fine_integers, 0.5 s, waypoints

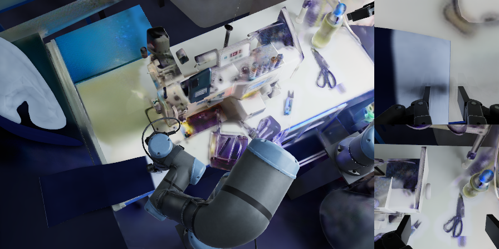R 371 -388 466, 49 1 -87, 2 -100 0, 87. L 296 346 22, 0 0 -100, -14 -99 0, 35. Camera -11 406 1327, 31 -16 -94, -45 -89 0
37059,-38834,46573,-30387,-322,-7945,8730,29608,34627,2221,-31334,2181,-15,3519

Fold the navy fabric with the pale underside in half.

37059,-38834,46576,-30387,-322,-7945,8730,29624,34637,1660,-31333,2149,-77,3505
